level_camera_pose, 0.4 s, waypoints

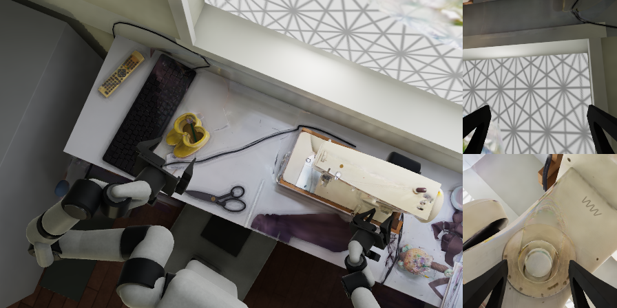R 457 1171 -79, 67 34 66, -64 71 29, 55. L -123 900 86, 42 62 66, -85 0 53, 89. Camera 1349, 1 100 9, 100 -1 0
R614793230567534566436571529055 L469725271542562566415500553089

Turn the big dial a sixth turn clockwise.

R616793233566535566435570528056
